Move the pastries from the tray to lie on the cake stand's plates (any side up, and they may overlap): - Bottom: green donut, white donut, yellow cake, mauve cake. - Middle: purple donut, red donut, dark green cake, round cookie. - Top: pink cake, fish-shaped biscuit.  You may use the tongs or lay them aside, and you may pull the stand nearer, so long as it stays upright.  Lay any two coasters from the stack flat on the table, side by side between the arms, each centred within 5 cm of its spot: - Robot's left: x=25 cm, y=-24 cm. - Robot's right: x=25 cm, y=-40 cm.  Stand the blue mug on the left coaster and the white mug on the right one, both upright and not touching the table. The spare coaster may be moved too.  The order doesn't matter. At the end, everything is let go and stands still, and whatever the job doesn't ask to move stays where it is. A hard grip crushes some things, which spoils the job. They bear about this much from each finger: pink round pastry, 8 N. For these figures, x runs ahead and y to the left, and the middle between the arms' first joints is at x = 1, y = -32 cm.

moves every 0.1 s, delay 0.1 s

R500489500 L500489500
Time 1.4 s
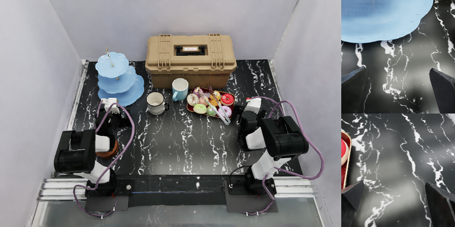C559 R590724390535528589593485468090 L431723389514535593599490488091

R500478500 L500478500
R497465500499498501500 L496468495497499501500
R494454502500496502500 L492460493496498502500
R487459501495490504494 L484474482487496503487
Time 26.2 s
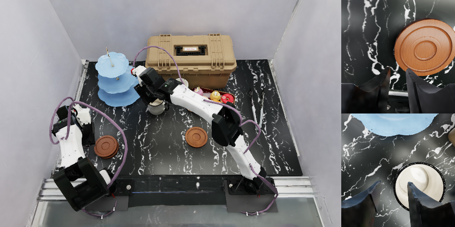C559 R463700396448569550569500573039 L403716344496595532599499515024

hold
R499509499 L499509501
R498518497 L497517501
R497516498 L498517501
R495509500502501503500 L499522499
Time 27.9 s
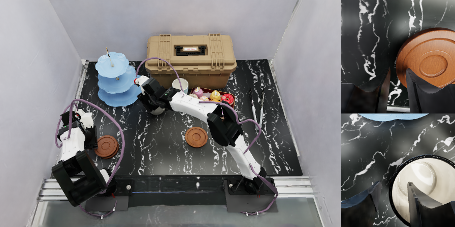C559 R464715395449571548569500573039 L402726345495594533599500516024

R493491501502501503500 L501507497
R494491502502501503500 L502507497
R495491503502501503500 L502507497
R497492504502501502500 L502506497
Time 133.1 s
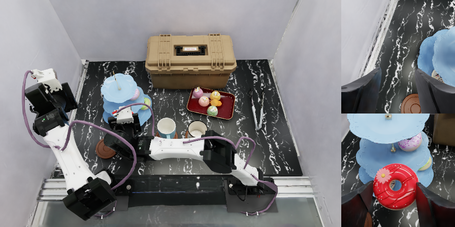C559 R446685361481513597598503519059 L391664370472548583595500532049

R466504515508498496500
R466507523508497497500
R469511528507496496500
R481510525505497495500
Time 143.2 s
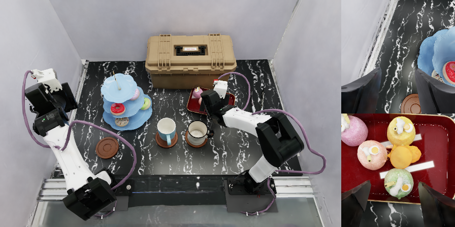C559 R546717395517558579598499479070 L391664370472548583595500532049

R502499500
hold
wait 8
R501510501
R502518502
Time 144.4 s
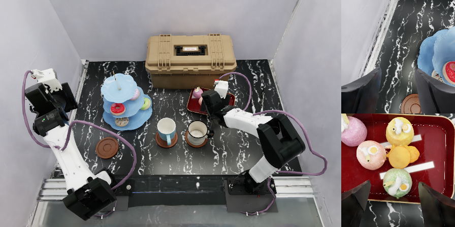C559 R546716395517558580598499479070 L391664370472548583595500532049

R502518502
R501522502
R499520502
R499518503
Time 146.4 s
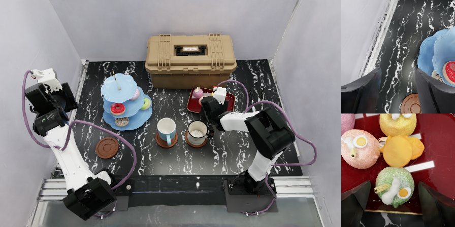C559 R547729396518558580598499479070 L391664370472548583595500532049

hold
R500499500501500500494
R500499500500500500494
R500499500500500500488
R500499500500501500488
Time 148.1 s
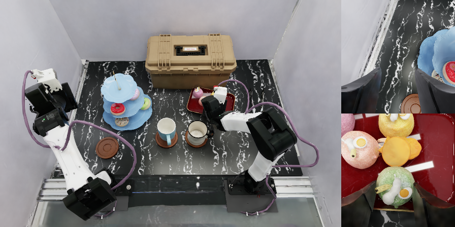C559 R547725396518557580598499478050 L391664370472548583595500532049

R498475504504500502500
R500489501
R500495500
R500495500
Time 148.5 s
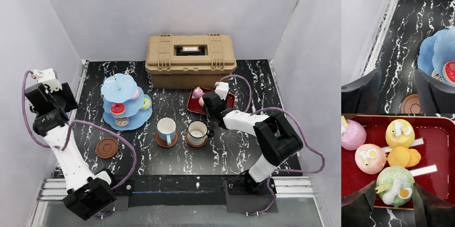C559 R547719397517555582598501478050 L391664370472548583595500532049

R499494501
R499493501
R499494502
R499494502
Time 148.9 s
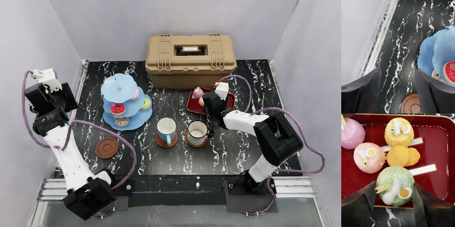C559 R547719396518555582598501478050 L391664370472548583595500532049

R499495502
R499496502
R499497502
R499498501
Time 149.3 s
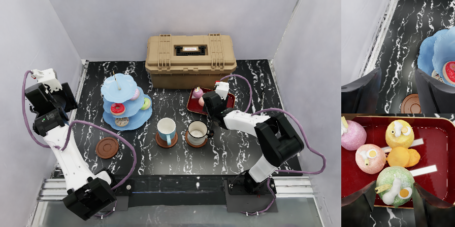C559 R547718397517554582598502478050 L391664370472548583595500532049

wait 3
R492490505501496500500
R483480509503491499500
R469465516505484499500
R458456518506478499500
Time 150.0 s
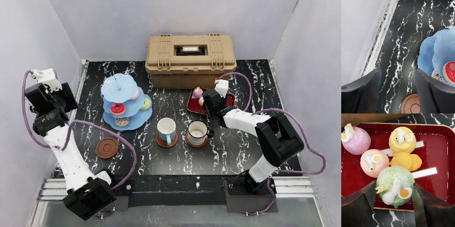C559 R546715398517553583598502479050 L391664370472548583595500532049

R445456515506473499500
R439460511506470499500
R440473502505471498500
R442483498504473499500
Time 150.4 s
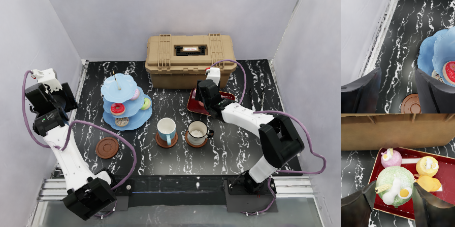C559 R532699405499544590600503500050 L391664370472548583595500532049

R445490496504475499500
R444492495504477500500
R441493494505477501500
R439497493505477502500
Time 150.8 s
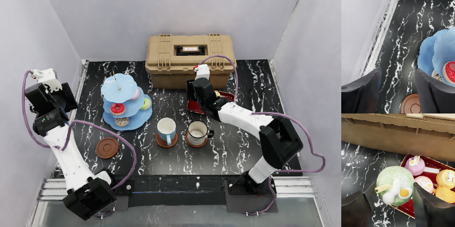C559 R519693404481540590598501520050 L391664370472548583595500532049

R452502494503482502500
R453501494504483502500
R451499494504482503500
R443496493506480503500
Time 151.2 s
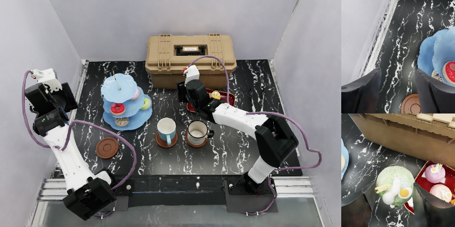C559 R507691401469537587594500534050 L391664370472548583595500532049

R451498493504482503500
R451500490504482503500
R450500488505481504500
R445500485505479504500
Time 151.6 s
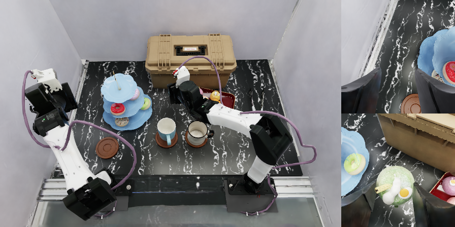C559 R497690399458533584589500545050 L391664370472548583595500532049

R441502479506477505500
R441502476506476505500
R445502475506477506500
R447503472506477506500
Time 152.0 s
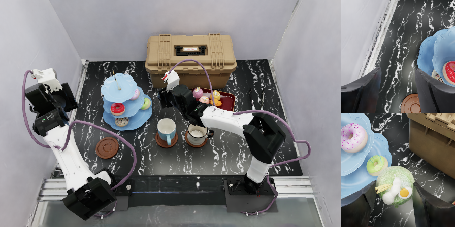C559 R483689394443528577580500560050 L391664370472548583595500532049

R447504470506477506500
R449505468506477506500
R447509474505478506500
R446511480505480506500
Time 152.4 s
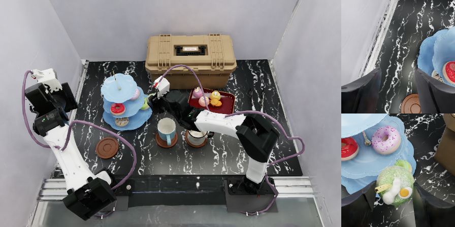C559 R471690386430523567569500572050 L391664370472548583595500532049

R457509488504484505500
R461509496503488504500
R466507502502491503500
R466505506502493504500
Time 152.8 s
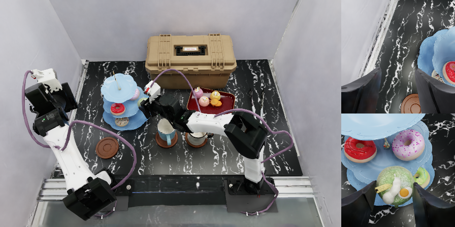C559 R461693385423520561562500579050 L391664370472548583595500532049

R471511503501493503500
R477517500501493501500
R480518498500493501500
R481515497501493501500
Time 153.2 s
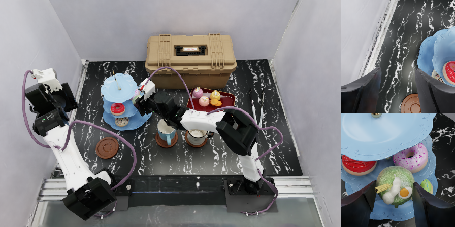C559 R455694388422518560561500579050 L391664370472548583595500532049

R482513496501493502500
R483512496501494502500
R484513496501494502500
R484514496501494502500
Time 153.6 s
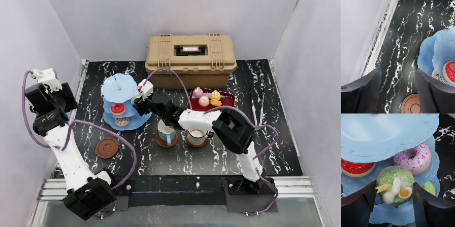C559 R453697389422519560561500579050 L391664370472548583595500532049

R485513495501494502500
R486510494501494502500
R487507493501494502500
R488505493501494502500
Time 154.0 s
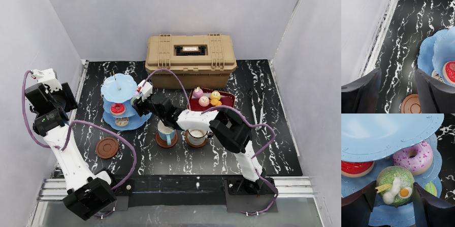C559 R452699390422519560561500579050 L391664370472548583595500532049

R488505493501494502500
R488506492501494502500
R490507493501494501500
R493506494500496501500
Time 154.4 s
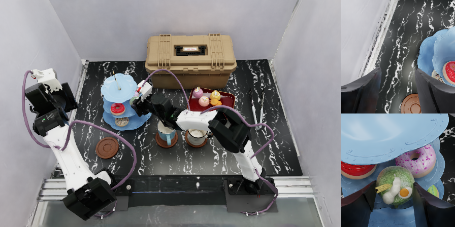C559 R451699389421517558559500581050 L391664370472548583595500532049

R496502497
hold
hold
hold
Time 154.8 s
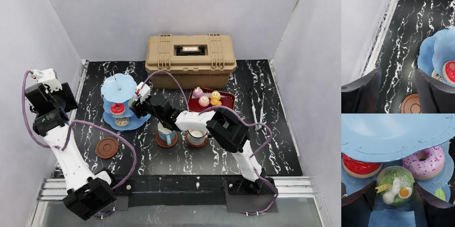C559 R449700388419516556557500582050 L391664370472548583595500532049

hold
R501501500500500500515
R501501500500500500515
R501501500500500500512
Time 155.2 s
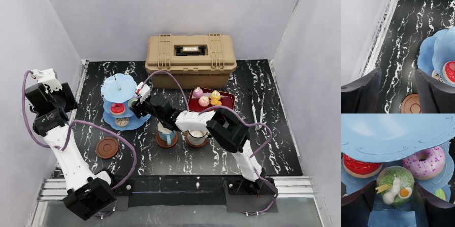C559 R449700388419516556556500583058 L391664370472548583595500532049

hold
R501502500
R501502500
R501502500
R503494499
R505486498500500500500
R511481493
R518477488499500499500
R529473482
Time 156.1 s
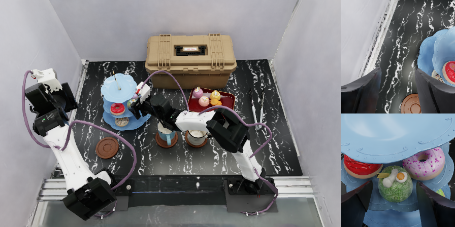C559 R449699388419516556556500583064 L391664370472548583595500532049

R536468477
R543473485500503500500
R548481495499505499500
R538491501499505498500
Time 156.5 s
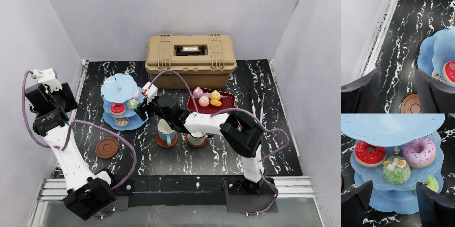C559 R457693382418516555556500583064 L391664370472548583595500532049

R539500512498507497500
R541505520497508497500
R546509523497509496500
R539504519498508497500
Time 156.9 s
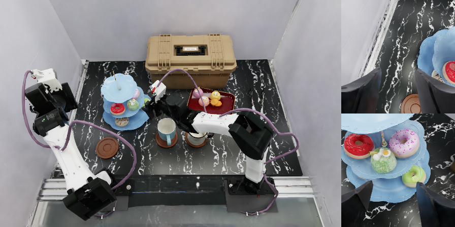C559 R468693385422518560561500579064 L391664370472548583595500532049

R538501517498508498500
R538501516498509498500
R544504520497511497500
R539502517498509498500
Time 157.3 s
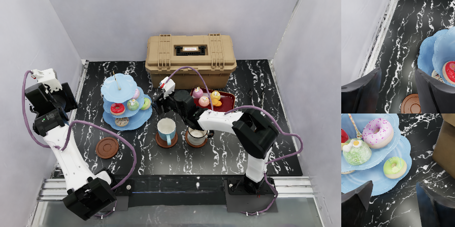C559 R477696392428521566567500574064 L391664370472548583595500532049

R541503519497511497500
R542505518496512497500
R545507520496514497500
R540506517496513497500
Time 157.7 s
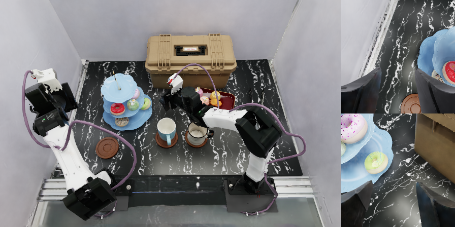C559 R487698398434524571573500568064 L391664370472548583595500532049

R543508518496514497500
R543510518496514497500
R547513520495515497500
R542511518496513498500
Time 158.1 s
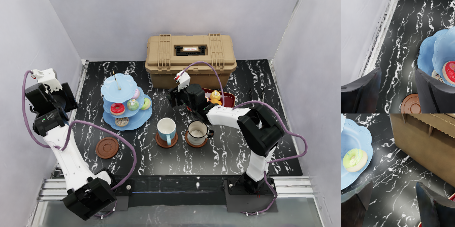C559 R495700404440526576579499562064 L391664370472548583595500532049

R542514517496512498500
R542519517495511498500
R545524519495511498500
R538521516495510498500
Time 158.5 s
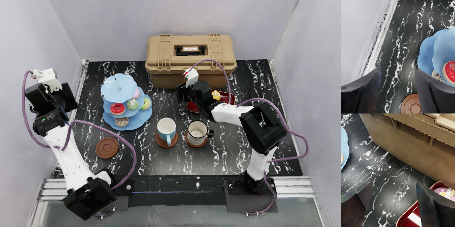C559 R507702411450528582585499552064 L391664370472548583595500532049

R535525515495508498500
R531524513495507499500
R531523513496506499500
R529520512496506499500
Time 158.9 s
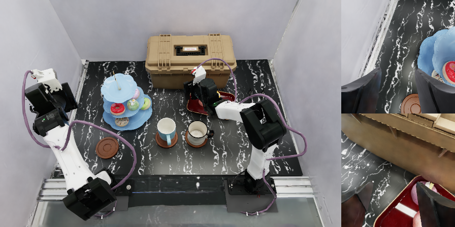C559 R517707417457531585589499545064 L391664370472548583595500532049

R525516510497505500500
R516511505498503500500
R512509504
R512509504498502500500
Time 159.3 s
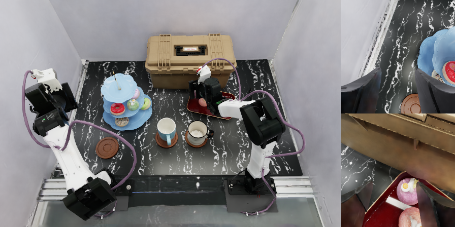C559 R523711421462533586591499541064 L391664370472548583595500532049

R513509504
R514509505498503500500
R513508505
R513507505
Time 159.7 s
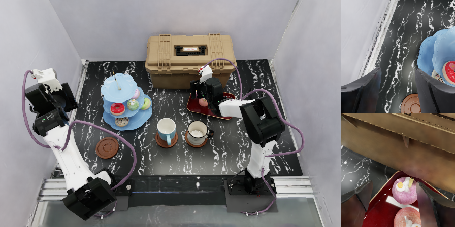C559 R525713422463534586592500540064 L391664370472548583595500532049

R512506505499502500500
R510505503
R507503502
R505502501
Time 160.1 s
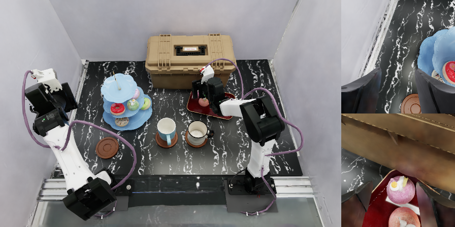C559 R527714423464535586592500539064 L391664370472548583595500532049

R505502501
R505502501
R505502501
R505502501
R504502501
R502502500
hold
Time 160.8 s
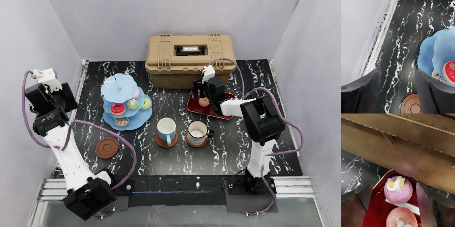C559 R528714424464535587593500538064 L391664370472548583595500532049

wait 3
R500510500
R501517501
R501518501
R502519499
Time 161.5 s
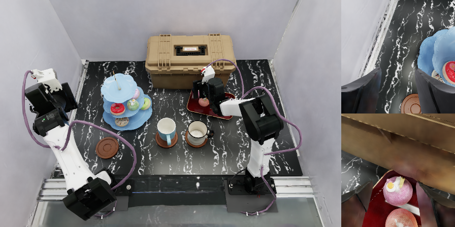C559 R528717424464535587592500538064 L391664370472548583595500532049

R502514499
R501511500
R501511500
R501509500
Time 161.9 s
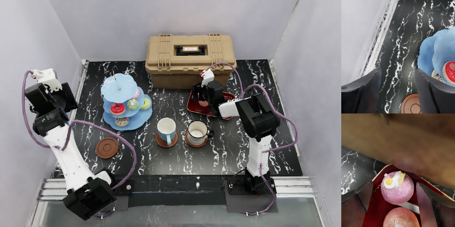C559 R529722424464536586592500538064 L391664370472548583595500532049

R501507500
R501507500
R501508500
R502510499
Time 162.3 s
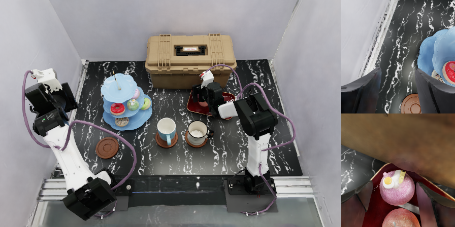C559 R528724424464535587592500538064 L391664370472548583595500532049

R502508498
R502504498
R502501499
hold
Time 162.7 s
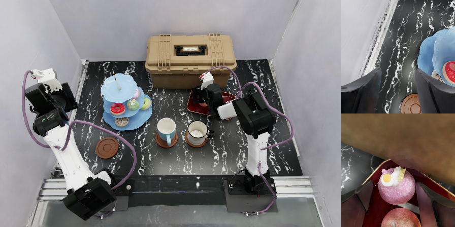C559 R528726424464535586592501538064 L391664370472548583595500532049

hold
R501501499
R501501499
hold
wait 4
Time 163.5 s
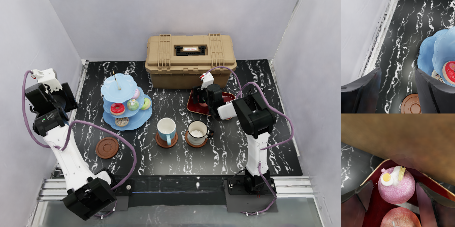C559 R529726424464535586592501538064 L391664370472548583595500532049

R501500500500501500494
R501500500500501500494
R501500500500501500488
R500499500500501500488
R500499500500500500488
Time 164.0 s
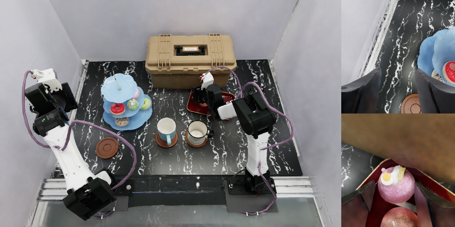C559 R529727424464535586592501538054 L391664370472548583595500532049

R500499500500500500488
R500499500500500500488
R500499500500500500488
R500499500500500500494
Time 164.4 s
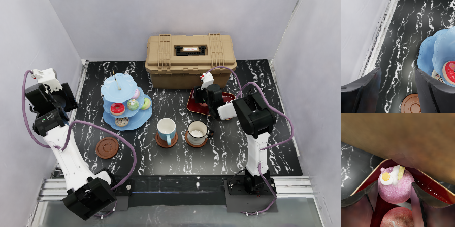C559 R529727424464535586592501538045 L391664370472548583595500532049

R500499500500500500494
R499487501502500501494
R499476503505500501504
R499465503504500501500
R499455502504500501500
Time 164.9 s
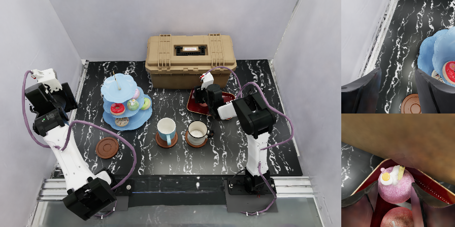C559 R529726424464535586592501538045 L391664370472548583595500532049

R499458502504500501500
R498467504504500501500
R498480504
R499489504
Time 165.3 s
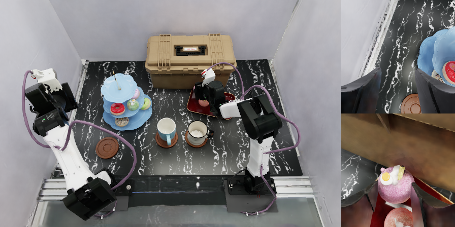C559 R529718423464532587592500538045 L391664370472548583595500532049

R498489504
R498487505
R498487505
R499488504
